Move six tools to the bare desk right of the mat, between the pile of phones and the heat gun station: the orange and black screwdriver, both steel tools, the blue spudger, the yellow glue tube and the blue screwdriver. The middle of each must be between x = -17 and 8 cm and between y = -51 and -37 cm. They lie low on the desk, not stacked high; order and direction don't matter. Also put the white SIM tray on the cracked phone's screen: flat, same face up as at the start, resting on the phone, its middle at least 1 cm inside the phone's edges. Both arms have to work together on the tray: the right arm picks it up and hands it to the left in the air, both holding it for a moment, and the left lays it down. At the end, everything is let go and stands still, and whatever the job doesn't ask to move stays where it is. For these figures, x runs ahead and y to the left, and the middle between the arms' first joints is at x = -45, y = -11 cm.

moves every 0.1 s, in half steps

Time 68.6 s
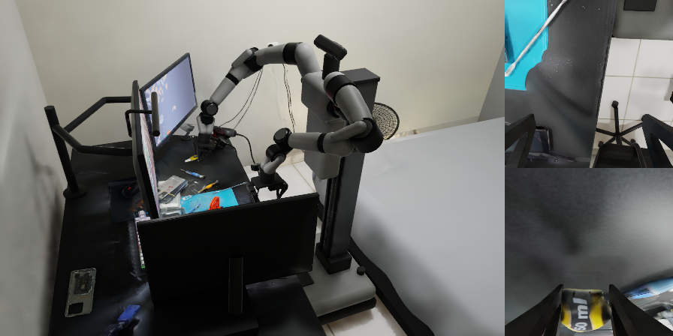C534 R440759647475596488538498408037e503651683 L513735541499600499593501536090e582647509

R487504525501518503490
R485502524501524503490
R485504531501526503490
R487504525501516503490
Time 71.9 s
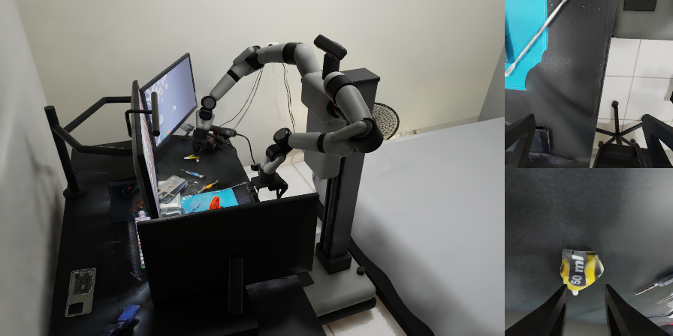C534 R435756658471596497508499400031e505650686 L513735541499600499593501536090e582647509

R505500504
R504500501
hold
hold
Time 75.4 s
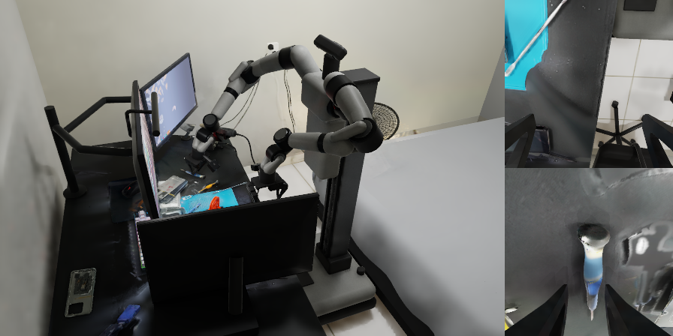C534 R437763629480597515446502416031e499663676 L513735541499600499593501536090e582647509

R497510497
R494508498
R492508497
R495508496
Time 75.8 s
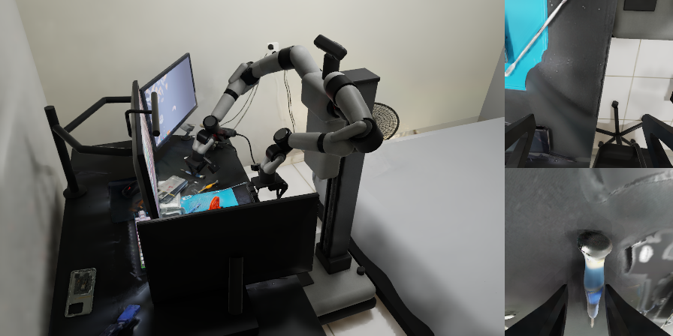C534 R437764629480597515445502416031e499664676 L513735541499600499593501536090e582647509

R495506496
R494506498
R494504498499498502468
R495500496499498502468
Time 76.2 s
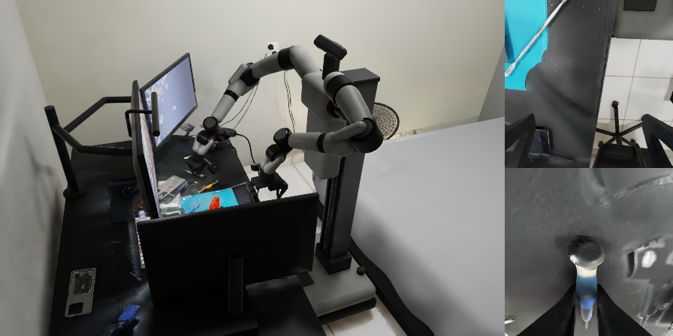C534 R437766629480597515445502416015e499665675 L513735541499600499593501536090e582647509

R495498496499498502483
R495498496499498502486
R495498496499498502486
R495498496499498502486
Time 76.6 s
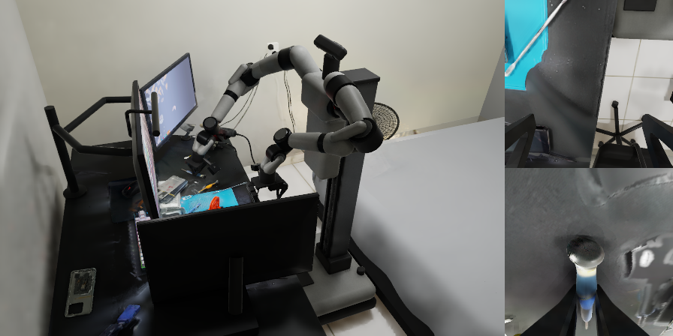C534 R436766629480597515445502416014e499665675 L513735541499600499593501536090e582647509

R496488499
R498476499
R501474498
R499482502
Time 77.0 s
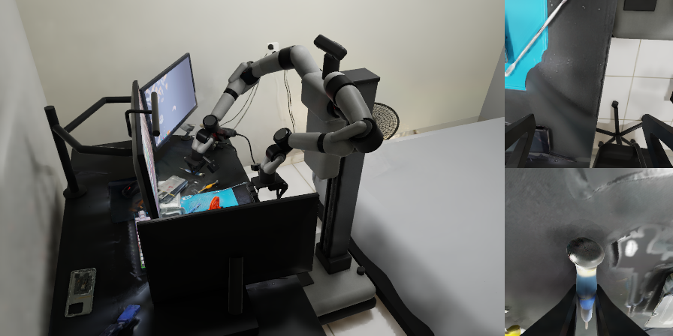C534 R435762627478597513447499415014e499664676 L513735541499600499593501536090e582647509

R502496505
R507502505
R507502505
R507502505
R507502505
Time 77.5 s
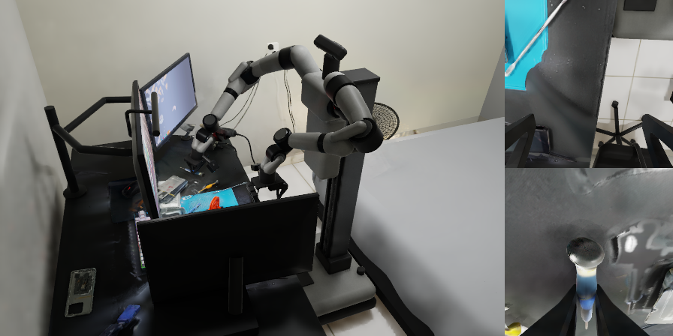C534 R435762628478597514446500416014e499663676 L513735541499600499593501536090e582647509

R505502504
hold
hold
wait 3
R497496503499496504490e502496505
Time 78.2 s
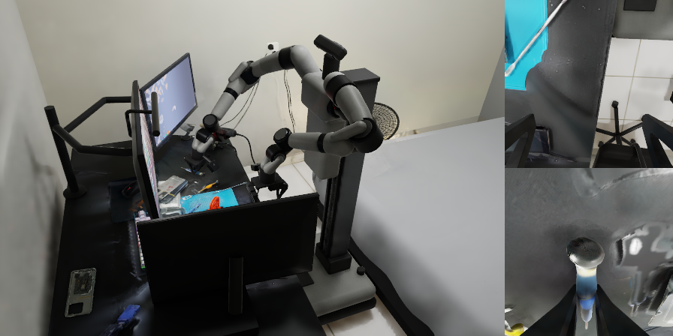C534 R436762628479597514446501416014e499663677 L513735541499600499593501536090e582647509

R489492519500486511490e506486513
R480484540504470518490e513472524
R474476561506458525490e518458534
R486470571505448523490e526448541
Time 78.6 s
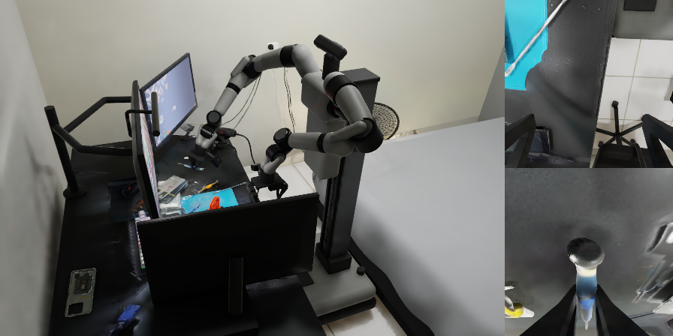C534 R435760637465593510469498405014e502657681 L513735541499600499593501536090e582647509

R508470581505442517490e535444546
R530474589506442508490e541440546
R558480595505444498490e546442544
R577484595503450491490e549446541
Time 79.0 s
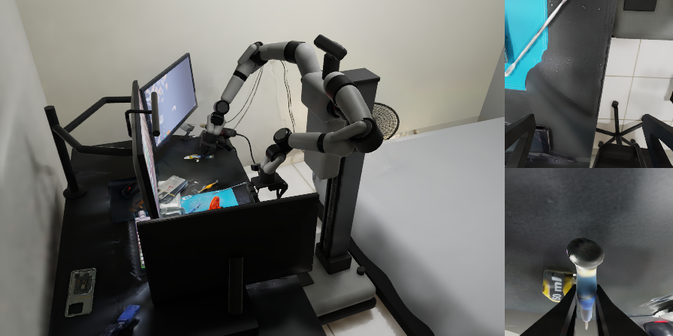C534 R445757655463593497511501401014e510646690 L513735541499600499593501536090e582647509

R588484588503458484490e551452537
R585488579502468482490e546462531
R567488557499476485490e535472521
R542492536501486492490e523482512
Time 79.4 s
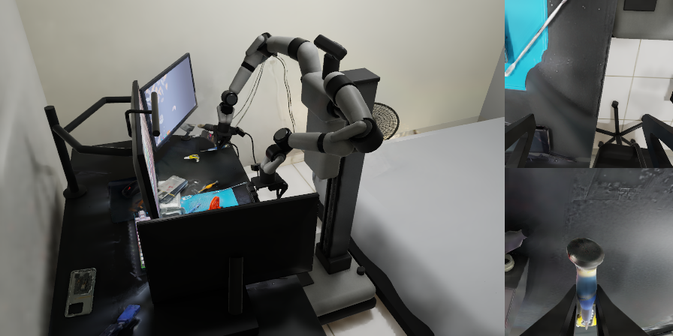C534 R461756670475597493531501405014e518639695 L513735541499600499593501536090e582647509

R516494514501494498490e511492506
R503496499
R499498496
R500500494
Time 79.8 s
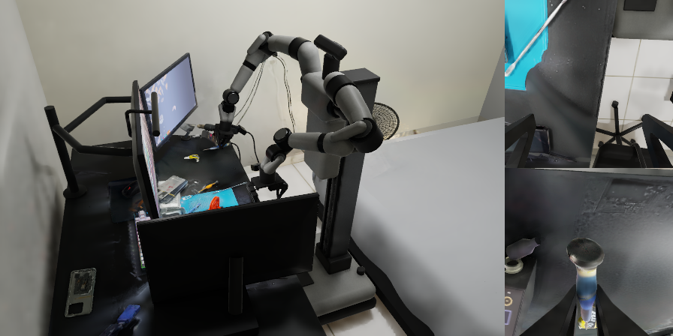C534 R463755671475597493532501405014e519638696 L513735541499600499593501536090e582647509

R499500496
hold
hold
hold
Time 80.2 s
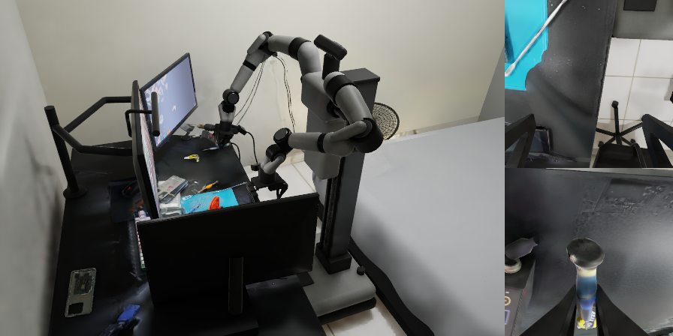C534 R463755671475597492533501405014e519638696 L513735541499600499593501536090e582647509

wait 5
R500512500
R500524500
R500532500
R500532500
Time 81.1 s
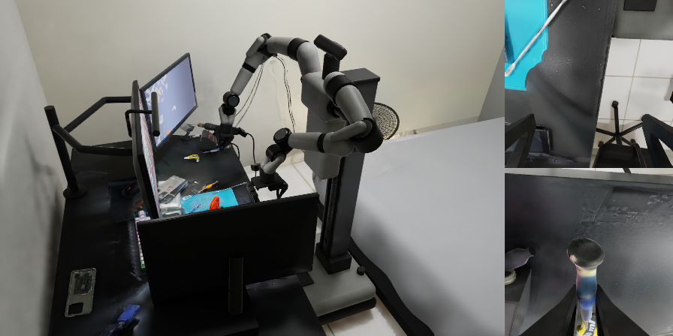C534 R463759671476597492533500405014e518640696 L513735541499600499593501536090e582647509

R498526499
R497524501
R497518501
R497514501
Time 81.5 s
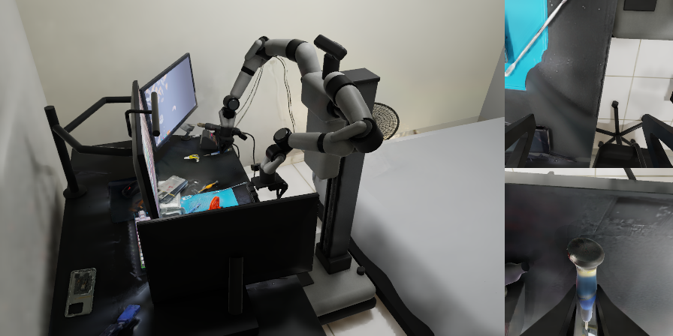C534 R463763671476597492533500406014e516643695 L513735541499600499593501536090e582647509

R497514501
R498514499
R503514499
R500510500500500500514
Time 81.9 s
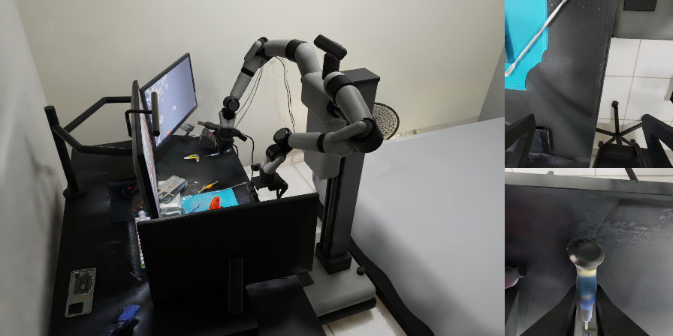C534 R463764671476597492533500406015e515644695 L513735541499600499593501536090e582647509

R497506501500500500512
R497506501500500500510
R499506502
R499506502
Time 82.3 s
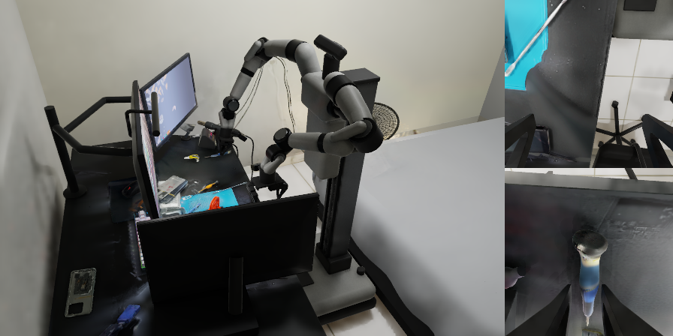C534 R463764671476597492533500406025e515644695 L513735541499600499593501536090e582647509

R499506502
R499494502
R499482502
R497472501
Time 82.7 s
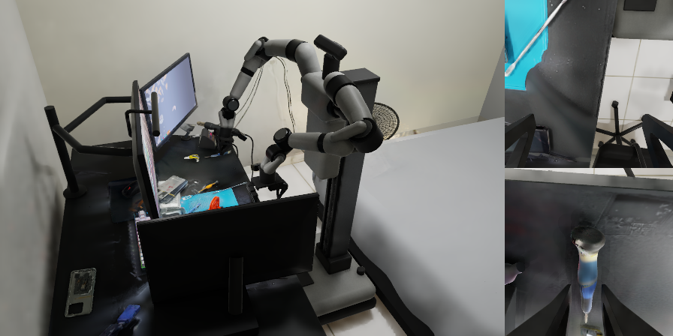C534 R463763670476597491533500406025e516643695 L513735541499600499593501536090e582647509

R497480501
R502482505501502498507
R505476504501502498507
R502480501
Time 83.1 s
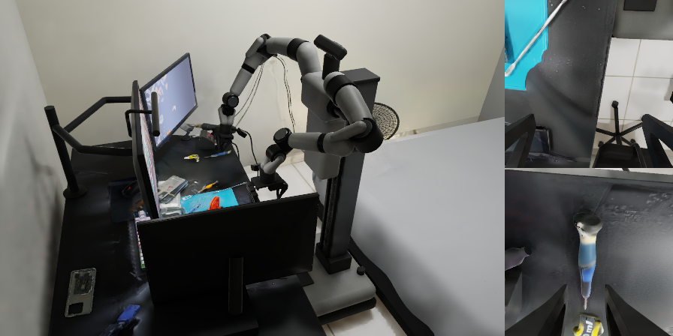C534 R463759670476597491534500406031e517641695 L513735541499600499593501536090e582647509

R499490502
R504500501
R506502502
R505502504
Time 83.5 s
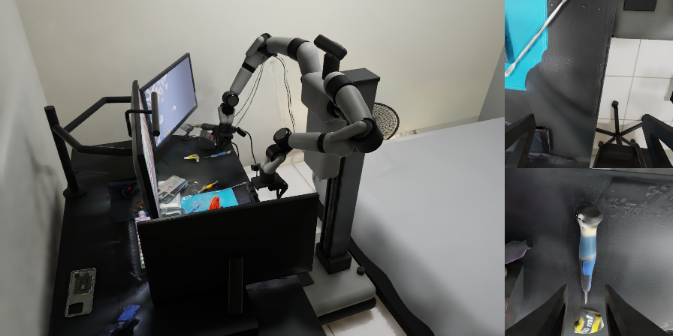C534 R462758670475597491534500406031e518640696 L513735541499600499593501536090e582647509

R505502504
R503500503
hold
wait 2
R494502487502498501500e493504495
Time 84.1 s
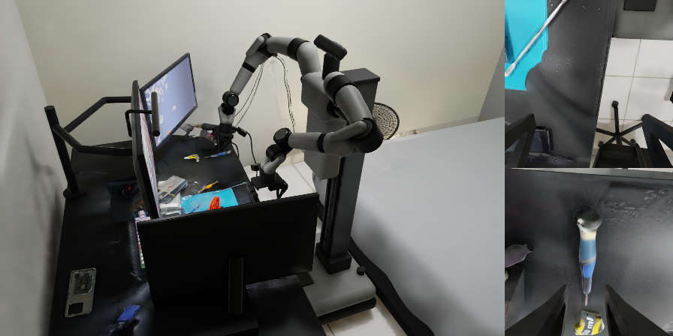C534 R463758670476597491533499406031e518640696 L513735541499600499593501536090e582647509

R477506450503488499500e473514480
R457510398503478499500e451528459
R444512340501468503500e431542438
R456516313502464501500e428552422
